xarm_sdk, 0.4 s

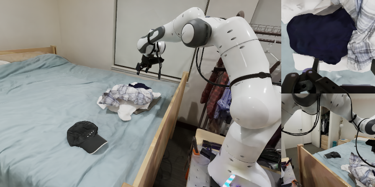R 629 -503 258, 26 -16 -95, 35 93 -6, 88. Camera 197 530 592, 35 -84 -41, -90 -42 10
arm.set_servo_cartesian([628.9, -503.3, 257.9, -176.5, 17.1, 160.2])
arm.set_gripper_position(850)

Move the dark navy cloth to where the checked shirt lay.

arm.set_servo_cartesian([632.8, -515.4, 264.0, -178.1, 21.3, 148.2])
arm.set_gripper_position(849)
